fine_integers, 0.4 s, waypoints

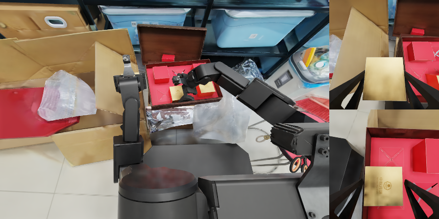R 425 106 447, -8 55 -83, 99 16 1, 96. L 436 330 539, 64 17 -75, 17 -98 -8, 80. Camera 69 194 1091, 38 -2 -93, -2 -100 2
42485,10625,44746,-17143,-20170,-5374,9649,43640,33046,53891,-28164,-1970,-10471,7969

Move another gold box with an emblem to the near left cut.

42485,10597,44500,-17075,-20270,-5368,8703,43638,33036,53909,-28164,-1969,-10478,7763
